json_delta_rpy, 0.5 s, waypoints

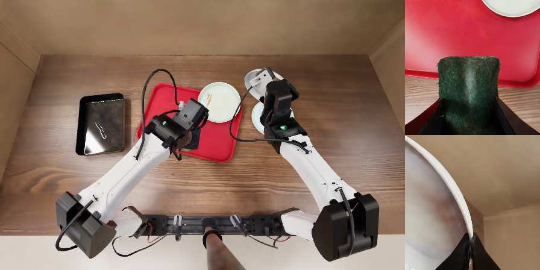R 441 -242 255, 86 -42 -30, 5 -51 86, 3. L 278 77 178, 33 -4 -94, -14 -99 -1, 44. Camera 29 20 866, 35 0 -94, 0 -100 0

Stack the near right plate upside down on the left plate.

{"right": {"position": {"x": 27.2, "y": -45.6, "z": -42.8}, "rotation": {"roll": -25.1, "pitch": -0.4, "yaw": 12.6}, "grip": 0.00}, "left": {"rotation": {"roll": 0.1, "pitch": -0.1, "yaw": 0.0}, "grip": 0.40}}
